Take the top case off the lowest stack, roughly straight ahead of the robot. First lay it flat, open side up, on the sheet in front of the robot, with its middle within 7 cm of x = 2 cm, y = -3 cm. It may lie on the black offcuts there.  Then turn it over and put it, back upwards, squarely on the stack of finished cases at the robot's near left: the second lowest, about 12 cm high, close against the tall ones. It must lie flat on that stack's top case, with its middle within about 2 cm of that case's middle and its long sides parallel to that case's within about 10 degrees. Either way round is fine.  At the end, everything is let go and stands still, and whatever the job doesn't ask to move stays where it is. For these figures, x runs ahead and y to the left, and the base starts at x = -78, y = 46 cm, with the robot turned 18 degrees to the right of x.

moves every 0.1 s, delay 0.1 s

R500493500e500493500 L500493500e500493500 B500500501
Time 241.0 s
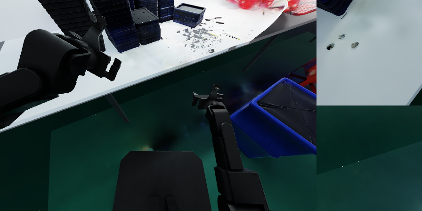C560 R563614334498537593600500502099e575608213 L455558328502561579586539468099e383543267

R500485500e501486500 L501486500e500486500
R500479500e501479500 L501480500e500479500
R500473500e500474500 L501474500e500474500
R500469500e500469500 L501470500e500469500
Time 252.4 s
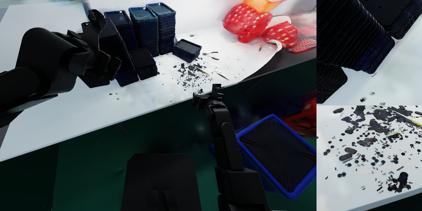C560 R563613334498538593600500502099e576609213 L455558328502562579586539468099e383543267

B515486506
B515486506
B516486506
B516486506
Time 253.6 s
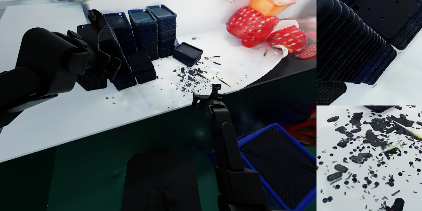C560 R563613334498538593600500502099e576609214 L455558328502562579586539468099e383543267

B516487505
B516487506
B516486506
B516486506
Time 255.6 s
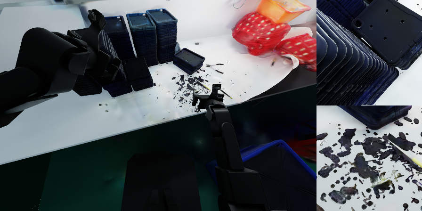C560 R563613334498538593600500502099e576609214 L455558328502562579586539468099e383543267

B516486505
B516487505
B516487506
B516487506
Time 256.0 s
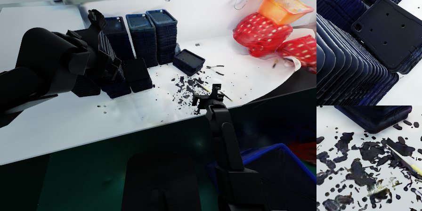C560 R563613334498538593600500502099e576609213 L455558328502562579586539468099e383543267

B515486506
B515486506
B515486506
B516486506
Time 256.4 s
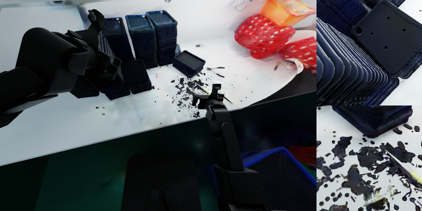C560 R563613334498538593600500502099e576609214 L455558328502562579586539468099e383543267

B516486506
B516486506
B516486506
B516487506
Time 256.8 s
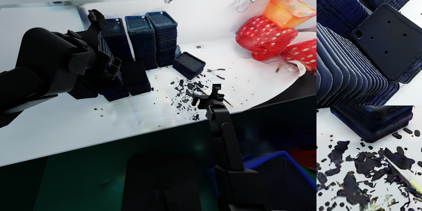C560 R563613334498538593600500502099e576609214 L455558328502562579586539468099e383543267

B516487506
B515487506
B515486506
B515486506
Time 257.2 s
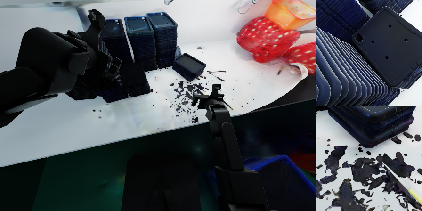C560 R563613334498538593600500502099e576609214 L455558328502562579586539468099e383543267

B515486506
B516486506
B516487506
B516487506
